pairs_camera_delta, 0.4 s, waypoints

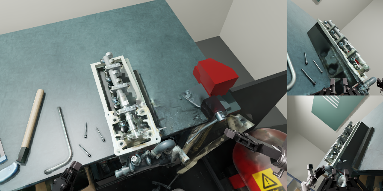R 246 109 590, -91 -39 12, 17 -9 98, 17. L -193 200 586, 43 -77 46, 59 -14 -79, 16. Camera 689, 0 -53 -85

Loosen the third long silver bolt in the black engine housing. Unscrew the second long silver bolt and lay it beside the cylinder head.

R: position x=-82 y=+72 z=-1 rotation rx=-22.7 ry=-12.2 rz=+16.3 grip=-2 | L: position x=+80 y=+42 z=+2 rotation rx=-7.4 ry=+23.2 rz=-9.9 grip=-1
